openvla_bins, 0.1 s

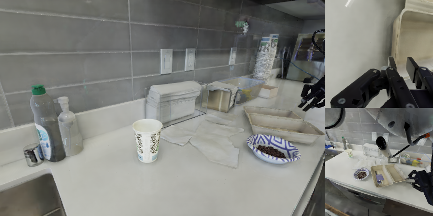R 661 -3 799, -58 76 28, -79 -61 3, 24. Camera 345, 2 -93 -36

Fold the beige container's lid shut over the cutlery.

125 132 129 128 128 128 69
